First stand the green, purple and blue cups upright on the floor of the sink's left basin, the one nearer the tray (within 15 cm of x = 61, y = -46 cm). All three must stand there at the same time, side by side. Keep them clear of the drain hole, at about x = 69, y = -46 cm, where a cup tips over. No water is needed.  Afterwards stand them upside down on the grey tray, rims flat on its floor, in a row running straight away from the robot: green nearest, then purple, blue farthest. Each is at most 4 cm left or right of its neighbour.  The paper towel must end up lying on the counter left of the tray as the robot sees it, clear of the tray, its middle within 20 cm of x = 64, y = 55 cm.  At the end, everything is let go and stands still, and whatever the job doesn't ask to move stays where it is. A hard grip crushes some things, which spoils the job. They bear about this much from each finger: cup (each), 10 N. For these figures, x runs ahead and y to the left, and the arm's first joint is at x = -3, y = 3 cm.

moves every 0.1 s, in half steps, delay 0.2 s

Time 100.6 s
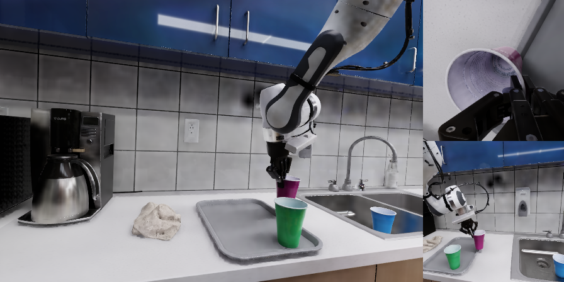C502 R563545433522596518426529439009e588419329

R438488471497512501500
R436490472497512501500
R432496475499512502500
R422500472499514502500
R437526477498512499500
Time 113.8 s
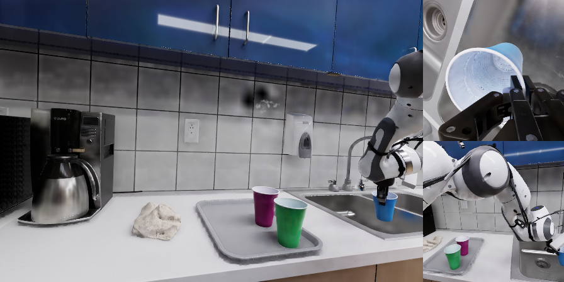C502 R696570476536587534438550440009e631459363

R504504506
R504504504
R504504504
R504504504
R475492501
R447480498499502502500
R431474494
R413464485496502503500
R407454476494502504500
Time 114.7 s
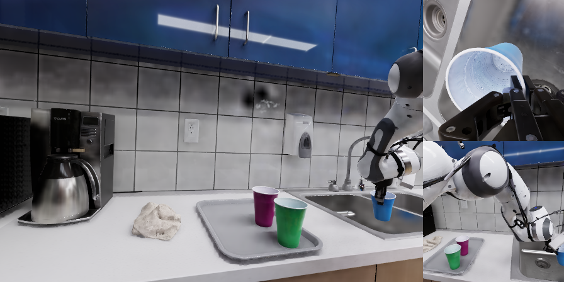C502 R692570478535587535437550440009e629458363

R407450467492504503500
R429456462493504501500
R430458456490506502500
R428458452490506502500
R419456452490508502500
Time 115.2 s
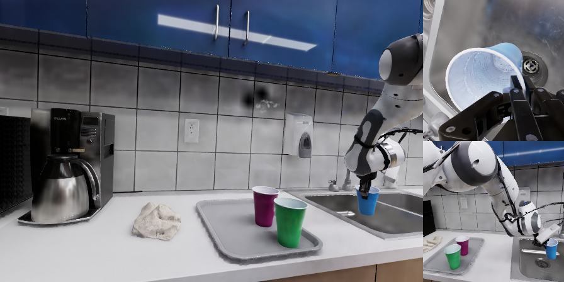C502 R676564479533587536436549441009e622451362

R433460455490506502500
R429458455488506501500
R427458454488506501500
R420454455490508502500
R434460458491506500500
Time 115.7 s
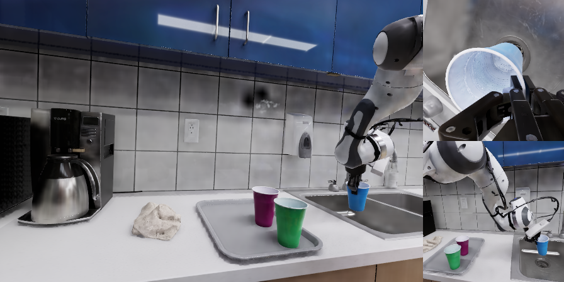C502 R663558477532588534434546441009e615444359

R430462456491506500500
R429464455490506502500
R421462453490508502500
R436466459490506502500
R431468459491506500500
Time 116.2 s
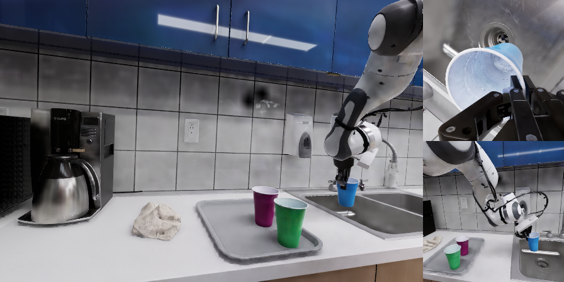C502 R648553475530590532432544441009e608438356

R428472457491506500500
R417474456490508502500
R434478458491506500500
R431478459491506500500
R429480458493506501500
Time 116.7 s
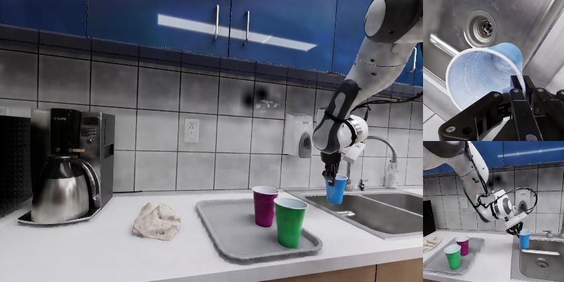C502 R631550473529591530430541441009e602434352

R421482458492506503500
R435484460493506501500
R430484460491506500500
R426484460491506500500
R418484459490506502500
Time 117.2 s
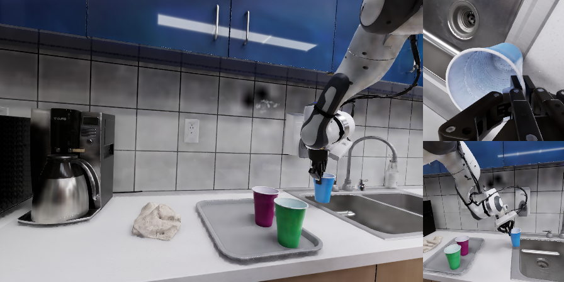C502 R617548471527592529429540442009e598432350

R432484461493506501500
R428484461492506503500
R426484460492506503500
R415484459490506502500
R431486463491506500500
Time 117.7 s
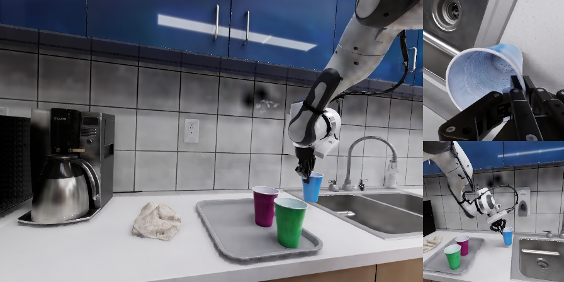C502 R604548469526593527427538443009e594431348

R427484463493506501500
R425484467493506501500
R417484465492506503500
R433484468493506501500
R429482471493506501500
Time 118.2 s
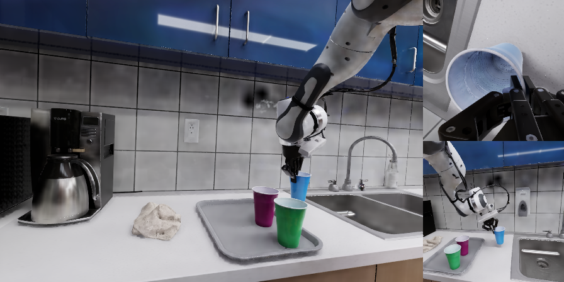C502 R588547466525593526425535443009e590430347

R426482474490506502500
R415482473490506502500
R429484476492506503500
R425486476492506503500
R420490476492508503500
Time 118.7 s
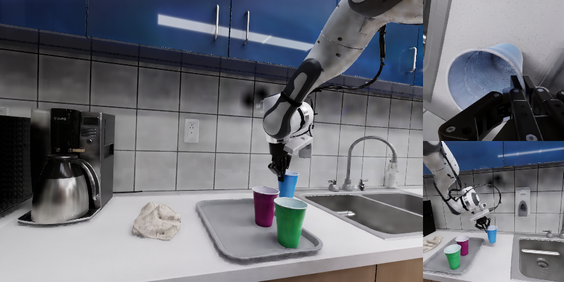C502 R574546463524594524424534444009e586430345

R410490475489508504500
R424494477489506504500
R420496480489506504500
R418500481491508504500
R409500481491508504500
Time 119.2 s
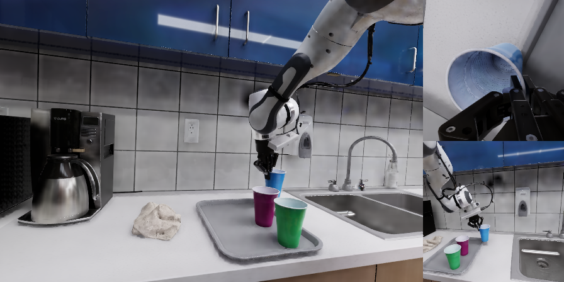C502 R558544461522595523423531445009e582431345

R422502481490506502500
R420504482490506502500
R415506482489506504500
R406508482489508504500
R426508483489506504500
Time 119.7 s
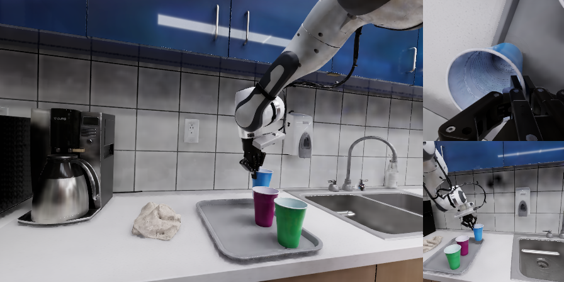C502 R544544459521595522421529446009e578433346

R446532486490506502500
R468558488490506502500
R483560489491504500500
R488554492493504501500
R487530495495502502525
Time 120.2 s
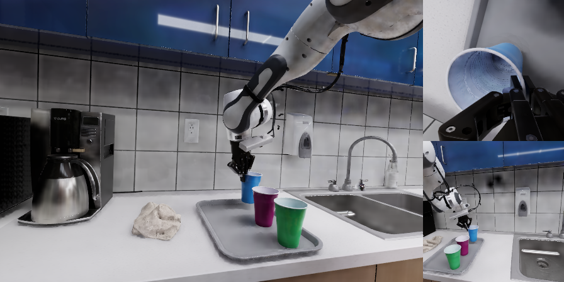C502 R537550457521596519420528446009e574436348

R486512497496502503525
R487500498496502503522
R487498498496502503513
R488498496
R489500495
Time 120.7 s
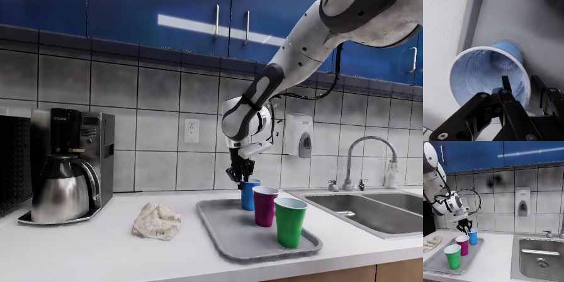C502 R536554457521596518420527446034e573439350

R492502494
R495502493
R500500496
R504500497
R507498499
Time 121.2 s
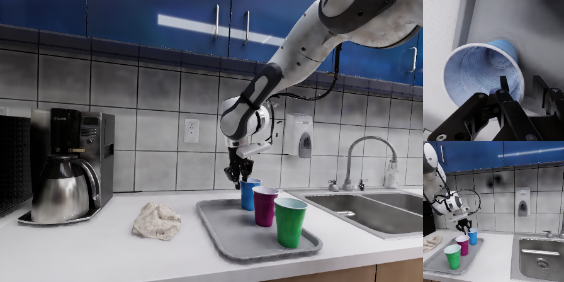C502 R534554457519597517419525447034e573439350

R506498501
R498474495
R489452490
R482422482
R479398476
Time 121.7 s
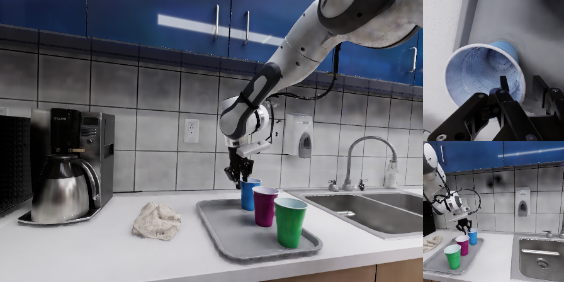C502 R534551457520597516419526447034e573438348

R479384471
R479380467
R488414471
R494450477
R501482485
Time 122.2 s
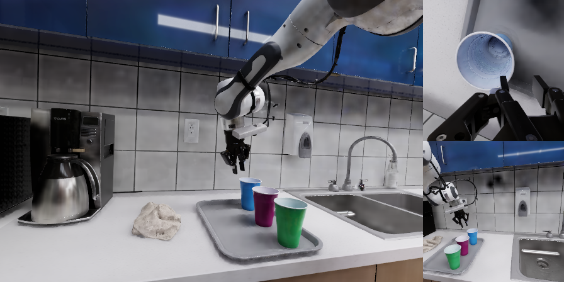C502 R530534454520597517420526447034e573434344

R504500488
R505504491
R505502491
R504498496
R504494497
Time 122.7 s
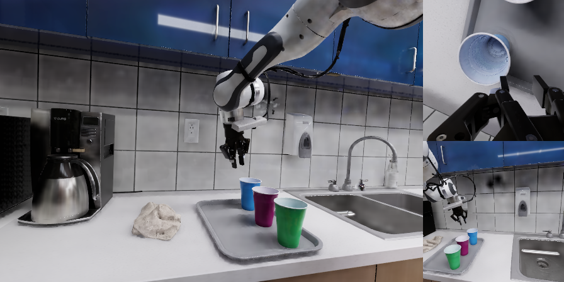C502 R529532453520597516420525446034e574432342

R503494499
R502494501
R500498500
hold
hold
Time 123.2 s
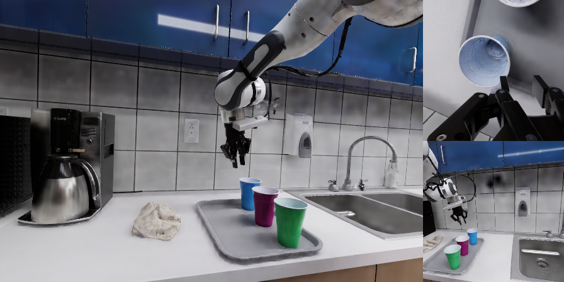C502 R530531452520597515419525446034e575431342

R500502504
R499502506
R499500506
R500500504
R500500504
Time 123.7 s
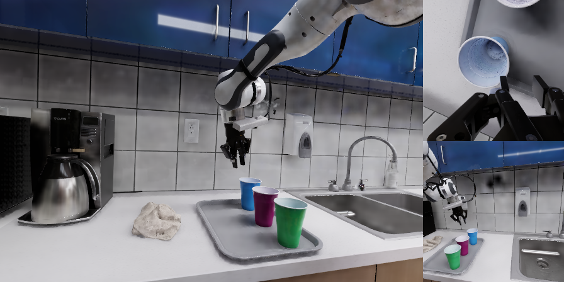C502 R530531452519597516419525446034e575431342

R501502503
hold
R508502506501510507540
R514502507501520516540
R522504509500530527540
R524504505498538535540
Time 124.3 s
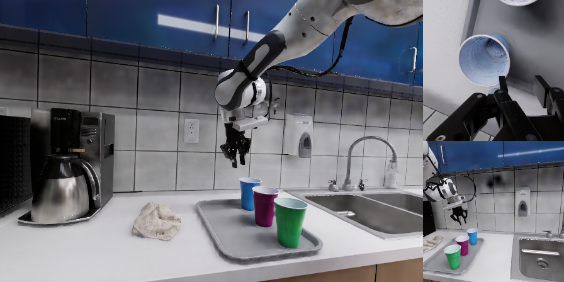C502 R530532453518597517418524449046e576431342

R525500504496542538532
R522498500496542538523
R518498496494542539514
R516498495491542540505
R513498496491542540500
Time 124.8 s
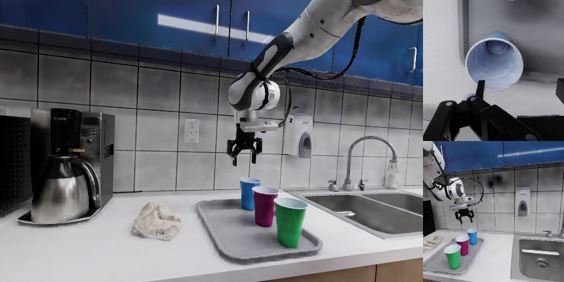C502 R537533457502599514405506471088e581430343

R514498498488540541500
R514498498486540540500
R513496500484538541500
R513496502484536541500
R510496503481534542500
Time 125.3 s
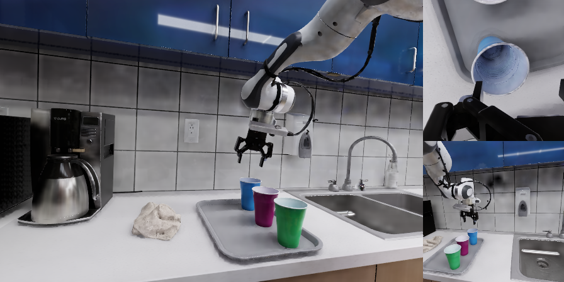C502 R542533458482598510402482497087e587428343

R508496502480532544500
R508496502478530543500
R506498501474528543500
R505500503472526542500
R504500506469524543500
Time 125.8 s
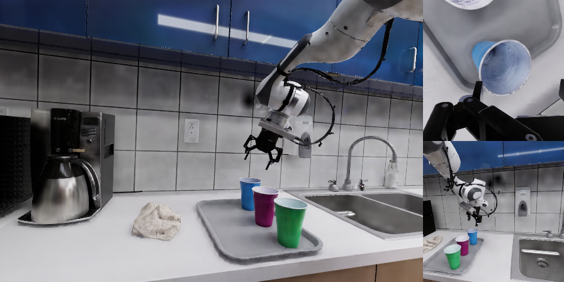C502 R548533460461592507411460523087e593429345

R500498513469524543500
R499494520469524545500
R499494524467524544500
R499492524463524542500
R498490526461524541500
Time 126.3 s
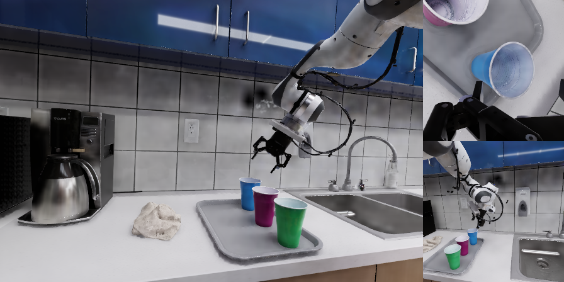C502 R553534459442582500427448545087e599432349

R497490528459522542500
R499488529457520541500
R498492530457520541500
R500494531456520538500
R496502530456518538500
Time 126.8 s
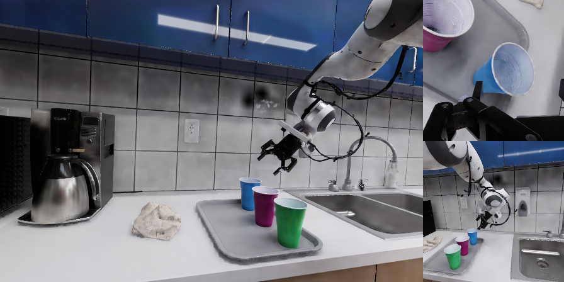C502 R557535460426567492447449568087e605439356

R495508529454518537500
R491518527452516537500
R491526527452516534500
R487538525450514533500
R484548523451514531500
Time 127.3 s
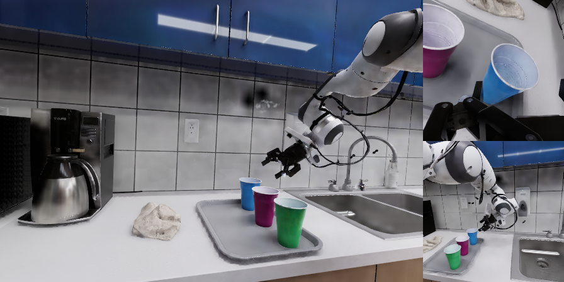C502 R560541462414549485465466587087e612451364

R480552521454510528500
R480550521458508526500
R480540521464506522500
R482524522474504520500
R483514521478504516500
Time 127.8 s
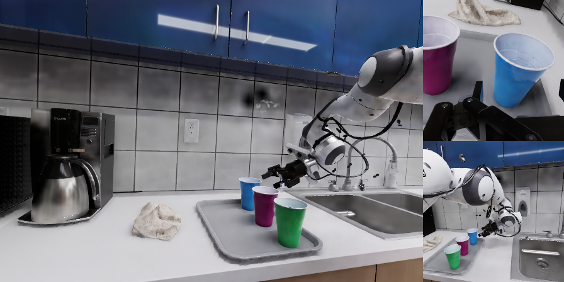C502 R559552462409536481474485595087e615465370

R487506518481502515500
R487502516484502514500
R487502513486502515500
R487504513486502515500
R487504512487502513500
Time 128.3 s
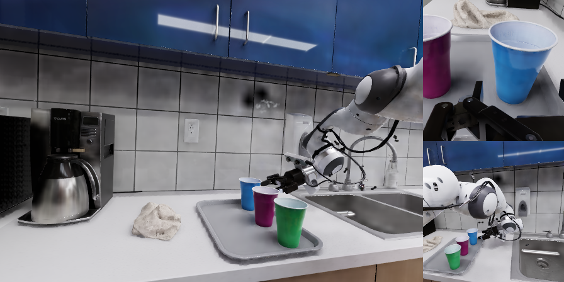C502 R558557463407531480477495597087e616474373

R487504512487502513500
R488498510489500512500
R488492510492500512500
R490488511495500511500
R490484511496500512500
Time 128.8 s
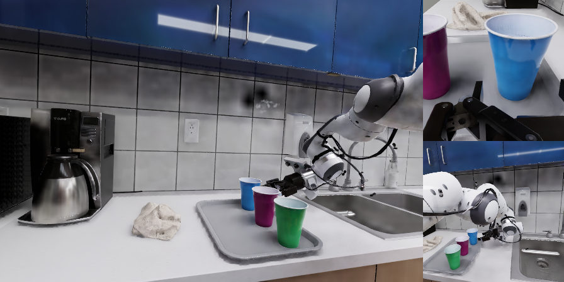C502 R558561463406528479478500598087e616479374

R491484509496500512500
R489484508496500512500
R492490507498500508500
R495494506
R497496505
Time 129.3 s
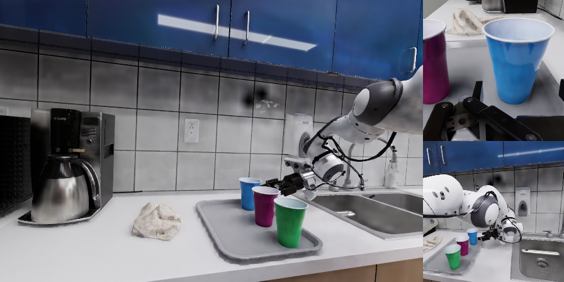C502 R557559463405524479478501598087e616481374

R498498504
hold
hold
hold
hold
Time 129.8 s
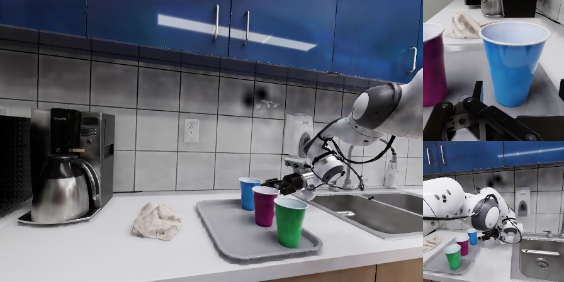C502 R557558464405523479478500598087e616483375

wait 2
R473516491
R450530484
R450532484
R437540484
R432544484
R435540483
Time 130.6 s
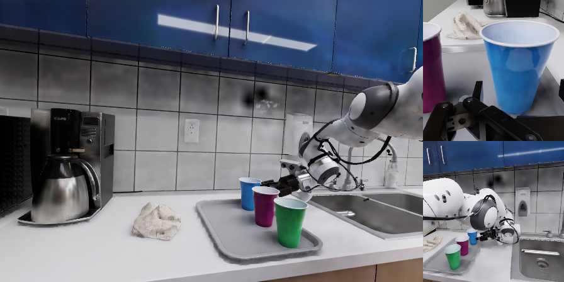C502 R550561462405522477477502597087e614483375

R439534483
R461522489505502498485
R480514495505504498485
R496508498505504498488
R504506500505504498500
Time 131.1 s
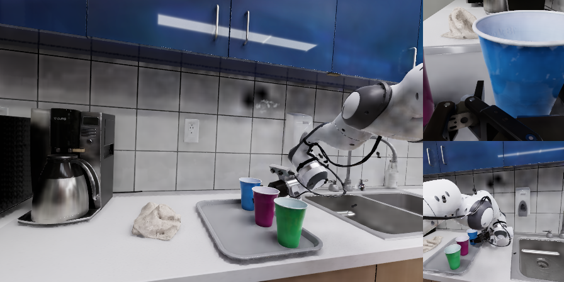C502 R539566459405522476476503597074e610483376

R504506500505504498500
R504506500505504498500
R504504497
R504498496
R504494497
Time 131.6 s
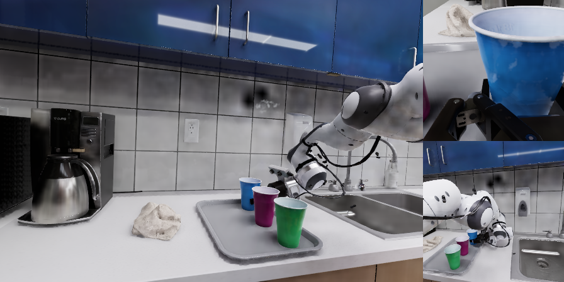C502 R539568460405523478478501597072e609483376

R501492498
R501492498
R498466499
R498440499
R500408500
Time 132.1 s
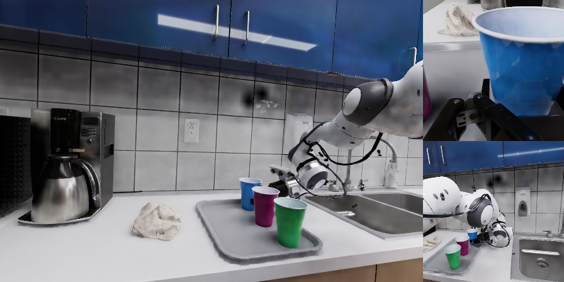C502 R540566459405524479478500598072e610479375

R501386498
R502372496512496504500
R503368495526492506500
R503370490538488510500
R505372487544486511500
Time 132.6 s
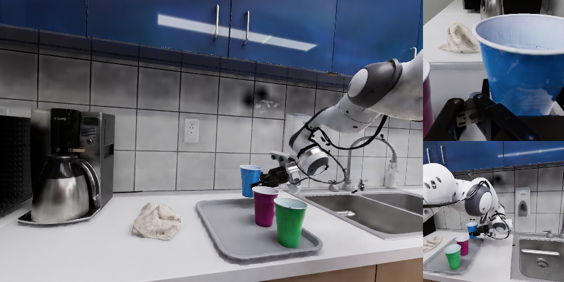C502 R539546461405524480477493597072e611468372

R505414485576478518500
R505452485606470524500
R507486486629464529500
R507506490641460531500
R507514495642462529500
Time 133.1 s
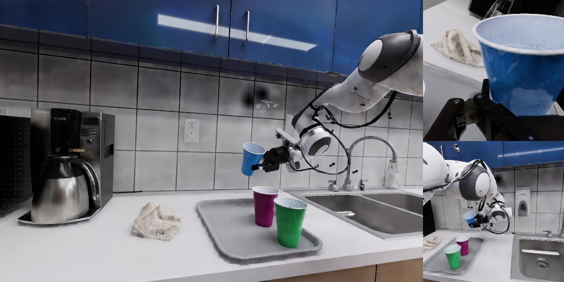C502 R539529460405522480470436571072e613457368

R506512501605472522500
R506512505608470521500
R507512508620468525500
R507512508638464529500
R508512511646462531500
